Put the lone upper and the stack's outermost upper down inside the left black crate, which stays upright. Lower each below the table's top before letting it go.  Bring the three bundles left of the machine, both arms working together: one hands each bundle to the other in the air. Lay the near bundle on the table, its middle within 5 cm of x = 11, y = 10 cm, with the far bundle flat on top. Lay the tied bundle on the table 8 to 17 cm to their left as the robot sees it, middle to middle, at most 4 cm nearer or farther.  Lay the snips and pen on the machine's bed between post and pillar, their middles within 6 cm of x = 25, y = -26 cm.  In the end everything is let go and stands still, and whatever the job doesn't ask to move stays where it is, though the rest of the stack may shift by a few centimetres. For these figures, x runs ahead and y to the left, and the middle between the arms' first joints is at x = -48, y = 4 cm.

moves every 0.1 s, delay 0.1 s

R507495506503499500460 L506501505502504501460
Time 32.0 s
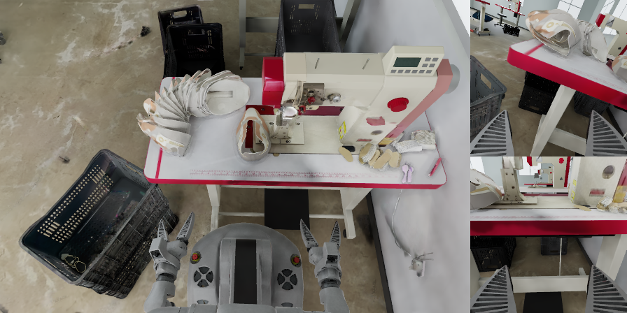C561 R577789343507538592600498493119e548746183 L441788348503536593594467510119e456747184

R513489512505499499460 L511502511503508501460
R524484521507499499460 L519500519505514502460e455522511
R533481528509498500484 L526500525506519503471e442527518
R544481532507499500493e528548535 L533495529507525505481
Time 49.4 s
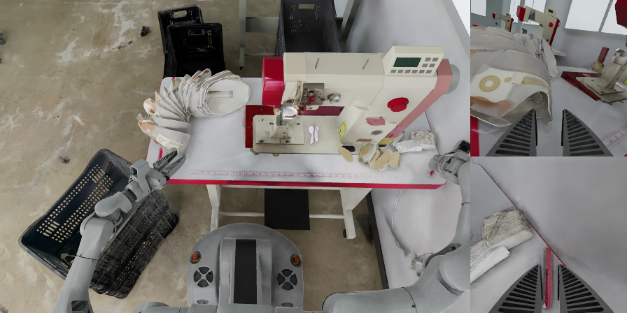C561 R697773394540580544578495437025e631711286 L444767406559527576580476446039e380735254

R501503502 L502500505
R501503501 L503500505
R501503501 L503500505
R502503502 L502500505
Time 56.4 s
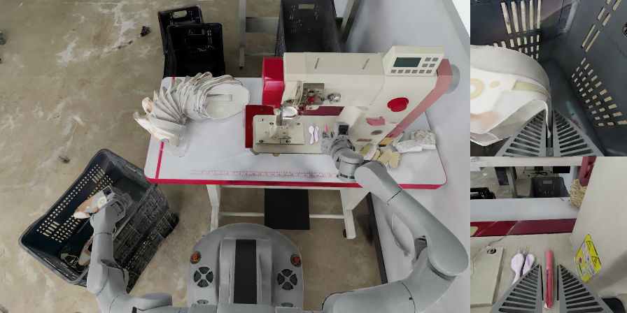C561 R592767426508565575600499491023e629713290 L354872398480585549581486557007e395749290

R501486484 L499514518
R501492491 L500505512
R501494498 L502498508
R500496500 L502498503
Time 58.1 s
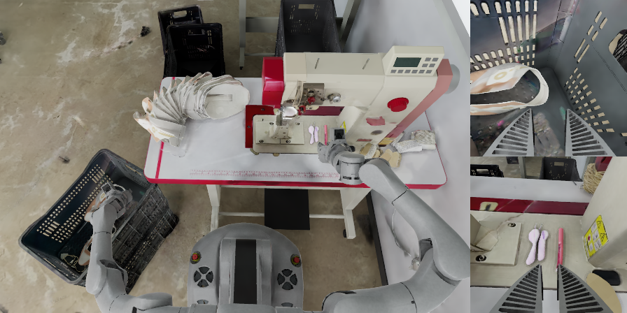C561 R587769411504578563600493502042e629709291 L357859398481584552580483558049e390747282

R542493481491501491540 L507458470500505504500
R554487483493503490540 L508456469500507506500
R562484486495505491538 L507459471501509508500
R566483488496506491521 L506462474502511509500e491483457
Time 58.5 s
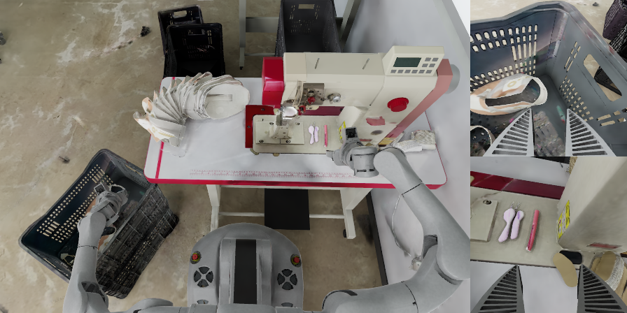C561 R604766404514583554598482502096e629705292 L358839391480580556584485552049e383741265

R567483489498507491507 L509463474502512509500e494486457
R567483490500507492500 L513465473502512508500
R570486492501508492500 L521463473504513507500
R569487495502509492500e504495490 L527460474505514506500
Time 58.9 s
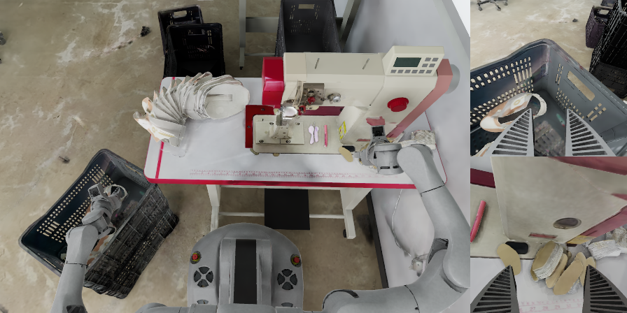C561 R631759399529581550595470493108e630704289 L360816385479572566593493537049e380734248

R568493501503509493500e503498491 L536464475506514503500
R567490509506509494500 L542465478508514501500
R565501515507508494500 L547465481510513500500
R563509522509507494500 L549465483510513499500
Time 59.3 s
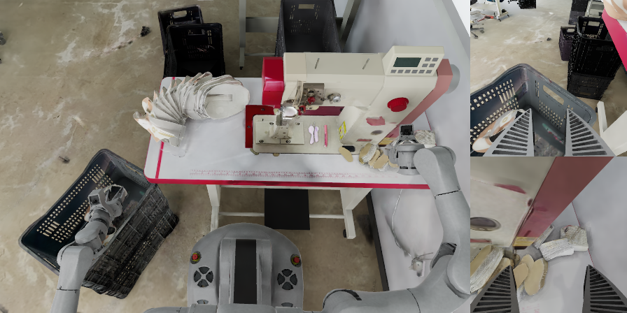C561 R660755400544574550590460480108e632704285 L374796379491562578599494516049e383732229

R552512523510505495500 L548462486511513498500
R544512522511504496500 L547461487512512498500
R533511515508503498500 L549462489511513498500
R524510509506502499500 L550462491510514499500
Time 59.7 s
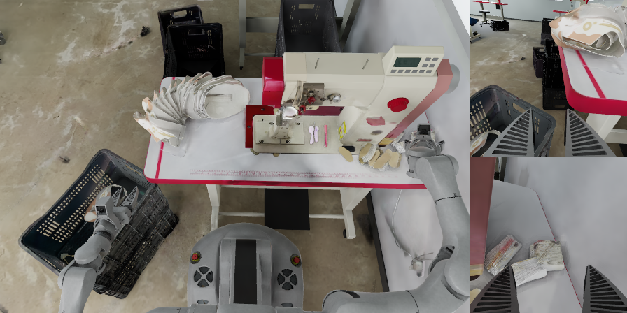C561 R682758410553562557585458467108e632709283 L398777373512546588599490492049e389732214

R513506505503501499500 L553465495509517500500
R505506500 L556468497507519501500e501500499
R502503500 L558474501505521503500e492498511
R501502501 L561477505504522504500
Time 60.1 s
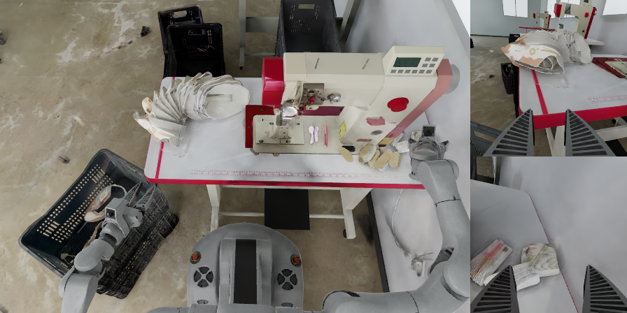C561 R685759411554560559584459465108e633710282 L422764372536537586593493464049e389730213

R501502501 L563481509503524505500
R501502500 L564484511502525507500
R500502500 L564486513501526508500
L564487513501526508500
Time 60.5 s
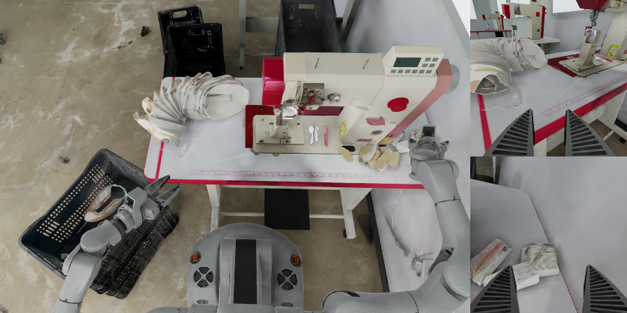C561 R685759411554560558584458465108e633710282 L449758374561540569575500434049e382724229

L555487512501522507500
L547488510501519506500
L535491507501514504500
L524492506501510503500
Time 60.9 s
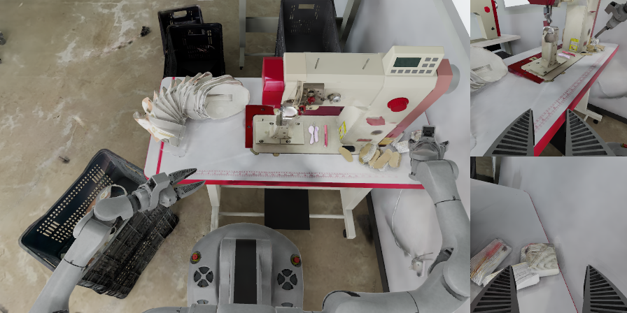C561 R685759411554560558584458465108e633710282 L467755377573544552556505417049e377714248

L512495503501505501500e501496515
L503497502e500503505
L499496503
hold
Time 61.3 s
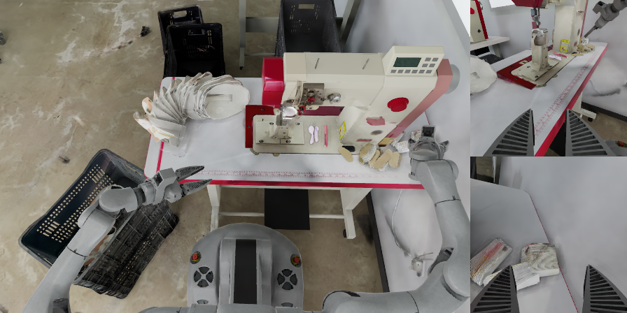C561 R685759411554560559584458465108e633710282 L472754378576545548550507414049e378711254

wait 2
R503502508504500498500
R505505515509501496500
R507509520512502494500
R508511523514503494500
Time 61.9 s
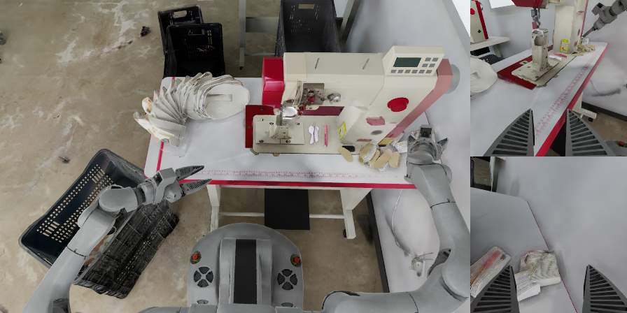C561 R686760416557552563582458461108e633713281 L472753378576545548550507414049e378711254

R504516519509502496500
R501519513505501497500
R500517509
R500518505
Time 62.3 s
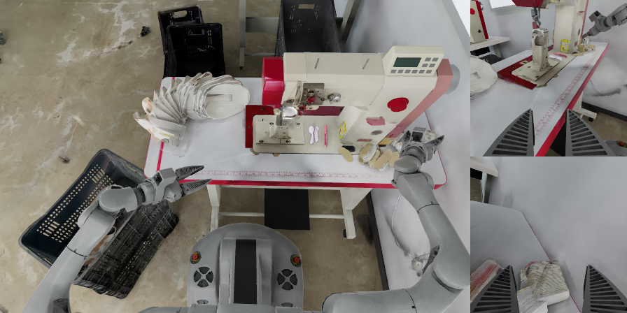C561 R688766423561541568578459454108e632717281 L472753378576545548550507414049e378711254

R500509500498496499500
R499502496497492498500
R501498493497491498500
R502497493496491498500
